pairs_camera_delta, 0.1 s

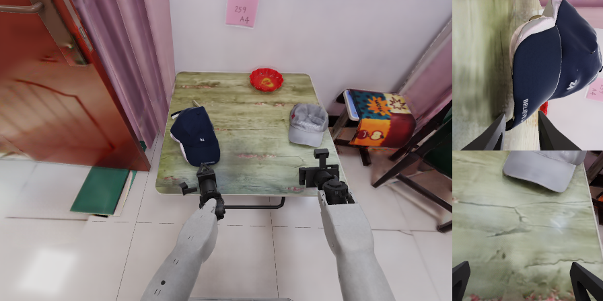R 335 71 855, 7 -28 96, 99 -8 -10, 89. L -88 73 906, -22 -62 75, -4 -77 -64, 30. Base. Camera 842, 2 -57 -82

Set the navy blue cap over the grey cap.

R: position x=+0 y=+0 z=+0 rotation rx=-0.1 ry=+0.0 rz=+0.0 grip=-1 | L: position x=+0 y=-6 z=+8 rotation rx=-0.2 ry=+0.1 rz=+0.0 grip=-1 | base forward=+0 left=+0 turn_left=+0.0
